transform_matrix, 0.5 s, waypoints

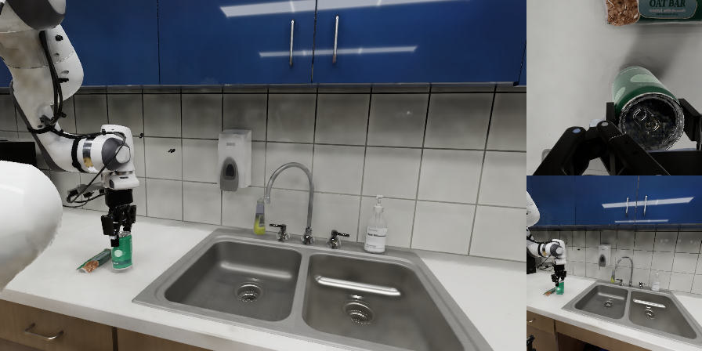R 522 251 97, -3 -2 -100, 98 20 -3, 59. Camera -101 -347 432, 96 24 -15, 25 -97 3
matrix: -0.200 0.979 -0.029 0.522 0.980 0.200 -0.020 0.251 -0.013 -0.032 -0.999 0.097; gripper: 0.059

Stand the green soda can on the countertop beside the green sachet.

matrix: -0.186 0.983 -0.004 0.534 0.983 0.186 0.004 0.263 0.005 -0.003 -1.000 0.086; gripper: 0.019
